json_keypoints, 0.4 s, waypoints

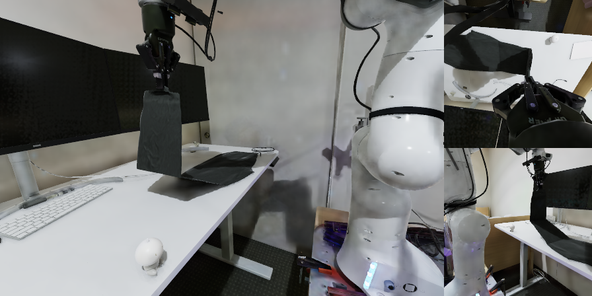R 517 159 361, 11 -2 -99, -6 100 -3, 9. Camera 133 525 300, 48 -84 -24, -87 -48 -4
{"arm": {"points": [503.6, 161.2, 480.0, 517.5, 144.7, 361.1, 515.7, 173.3, 360.4]}}

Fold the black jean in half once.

{"arm": {"points": [508.8, 109.5, 509.8, 522.4, 100.2, 390.5, 521.2, 120.2, 390.5]}}
